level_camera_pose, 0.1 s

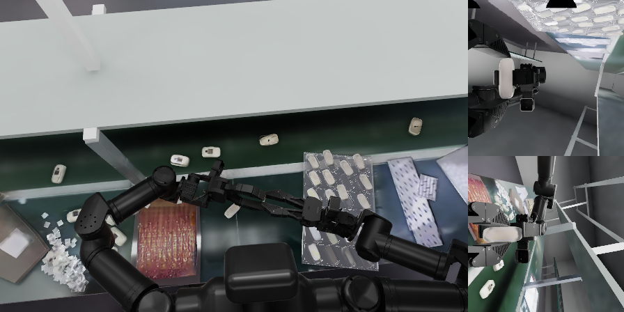R 92 993 218, -96 6 28, 29 20 94, 27. L 86 991 212, 96 -7 -28, -1 -98 20, 75. Camera 1265, -1 94 35, 100 1 0
R523748304404506528529520594027 L522748303596493472499402520075

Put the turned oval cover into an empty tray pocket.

R523748304404506528529520594017 L522748303596493472499402519088
